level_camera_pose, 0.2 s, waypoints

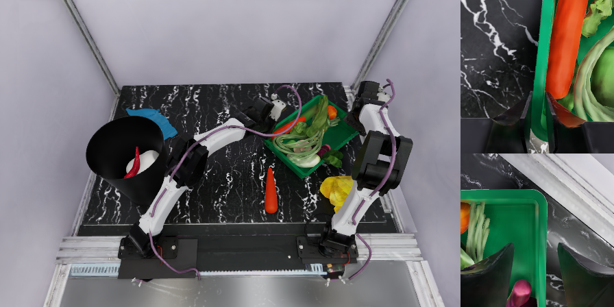R 485 830 615, 47 78 40, 63 2 -78, 52. L 144 877 632, 53 68 50, 70 -3 -71, 16. Camera 936, -2 86 52, 100 2 0
R621707404547578540563502422052 L536719408553568550570497429016

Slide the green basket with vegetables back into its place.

R621715402547580538562500422051 L536719408553568550570498429000
